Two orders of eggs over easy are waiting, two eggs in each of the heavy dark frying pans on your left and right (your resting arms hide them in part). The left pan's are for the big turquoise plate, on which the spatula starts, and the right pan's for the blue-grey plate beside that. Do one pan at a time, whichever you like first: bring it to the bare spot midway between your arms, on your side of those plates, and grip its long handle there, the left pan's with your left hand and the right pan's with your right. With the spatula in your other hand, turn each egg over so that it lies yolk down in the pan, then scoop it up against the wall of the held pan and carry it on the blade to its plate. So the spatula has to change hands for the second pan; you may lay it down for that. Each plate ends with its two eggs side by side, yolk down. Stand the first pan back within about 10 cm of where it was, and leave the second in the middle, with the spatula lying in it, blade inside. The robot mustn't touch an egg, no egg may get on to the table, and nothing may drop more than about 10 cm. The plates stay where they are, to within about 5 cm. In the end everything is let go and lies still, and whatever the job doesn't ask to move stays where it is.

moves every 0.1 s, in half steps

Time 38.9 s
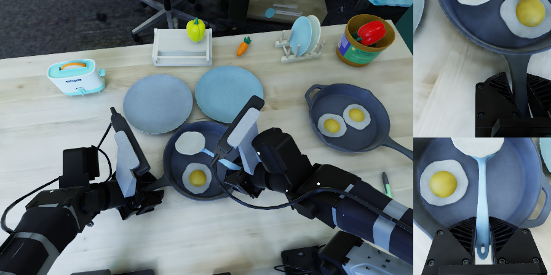C565 R510655302450577541560496580016 L470662291560575528547496412021

R499480490516494528490
R495486491510494519490
R491492493505494511490
R493500491501494508490
R495504489501494506490
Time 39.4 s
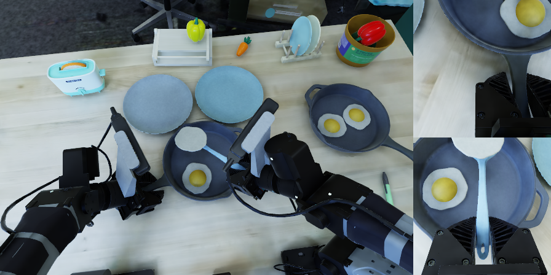C565 R510652303445570545560496580016 L470662291560575528547496412021

R497504488501494506490
R499504490500496504490
R499500494
hold
hold
